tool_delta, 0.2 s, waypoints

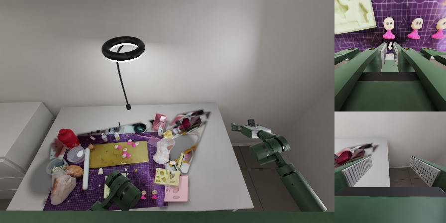R 428 732 557, 3 66 75, 100 -2 -2, 85. L -174 888 187, 0 100 0, 100 0 4, 16. Base. Camera 905, 1 74 67, 100 -1 0

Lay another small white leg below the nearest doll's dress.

L500499496500500500502
